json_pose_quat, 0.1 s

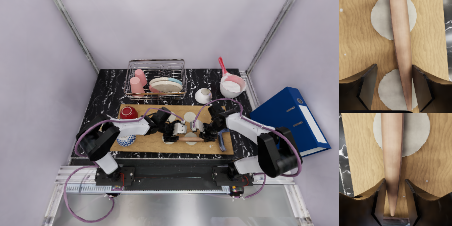R 192 -179 38, -6 48 -87, 100 0 -7, 31. L 206 -17 41, -4 -74 -67, -99 12 -7, 56. Camera -121 11 854, 51 1 -86, 0 -100 -1
{"right": {"position": [0.192, -0.179, 0.038], "rotation": [0.199, -0.690, -0.679, -0.154], "gripper": 0.031}, "left": {"position": [0.206, -0.017, 0.041], "rotation": [0.280, 0.594, -0.695, 0.293], "gripper": 0.056}}

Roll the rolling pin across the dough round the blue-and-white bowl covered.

{"right": {"position": [0.217, -0.185, 0.036], "rotation": [0.147, -0.683, -0.692, -0.180], "gripper": 0.030}, "left": {"position": [0.233, -0.015, 0.042], "rotation": [0.236, 0.639, -0.657, 0.324], "gripper": 0.055}}
